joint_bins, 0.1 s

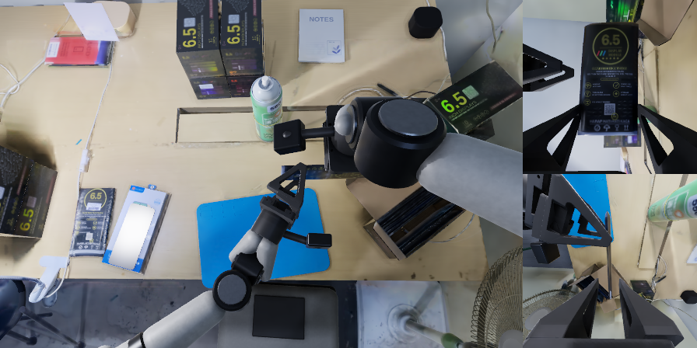R joints -75 34 -75 -102 6 55 -68, 446 -67 259, -1 0 -100, 100 5 -1, 32. L joints 5 39 -49 -119 -74 25 8, 433 -7 185, 89 -45 -3, -5 -1 -100, 83. Camera 267 35 750, 29 5 -96, 6 -100 -4

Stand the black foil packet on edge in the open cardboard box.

131 127 128 129 127 127 130 91 128 128 128 128 128 128 128 199
